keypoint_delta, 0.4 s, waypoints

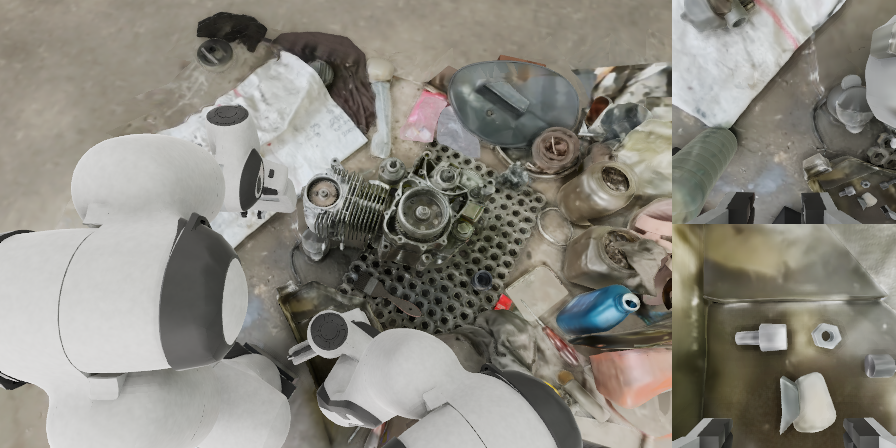R -13 1058 57, 0 100 -1, 91 0 42, 61. L -187 859 321, -2 97 -26, 100 0 -9, 26. Camera 1113, 0 95 33, 100 0 0

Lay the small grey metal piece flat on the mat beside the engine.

R500533501531501514474499488 L500500500505500500496500500
